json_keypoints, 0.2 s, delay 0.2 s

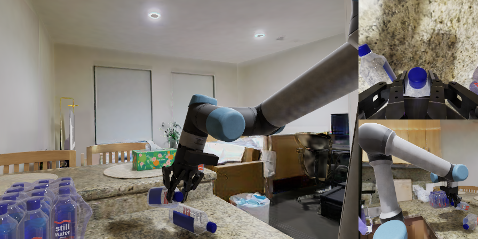R 481 -1 142, 28 14 -95, 28 94 21, 33. Camera 35 426 357, 71 -70 2, -70 -71 -2
{"arm": {"points": [447.9, -16.8, 256.5, 473.6, -25.2, 136.7, 488.3, 24.1, 147.9]}}

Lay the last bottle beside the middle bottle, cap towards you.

{"arm": {"points": [374.9, -28.1, 189.5, 432.5, -37.0, 84.1, 432.7, -17.0, 84.4]}}
